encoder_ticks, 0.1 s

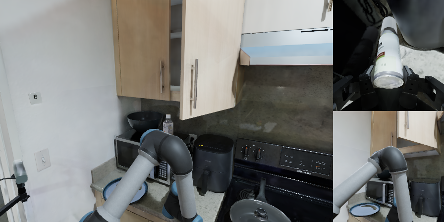R joints -210 -41 118 -222 -57 13, 682 -82 42, 87 13 -48, -14 -86 -49, 50. Camera -410 -302 806, 93 28 -23, 28 -96 0
-338,1578,3396,-482,1396,2195,50

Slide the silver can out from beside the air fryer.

-342,1567,3447,-525,1391,2199,10
